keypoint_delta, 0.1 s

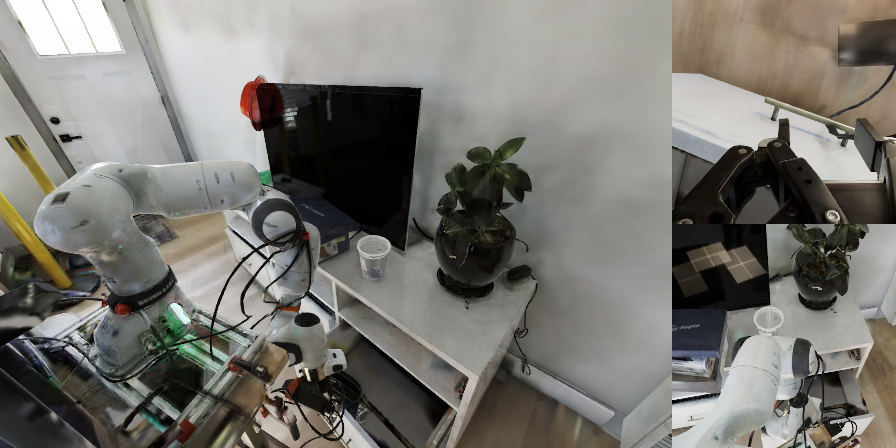R -105 944 397, 6 95 -29, -86 20 47, 52. Camera 1227, -4 53 85, 100 8 0

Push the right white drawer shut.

R518505499505507521517505540
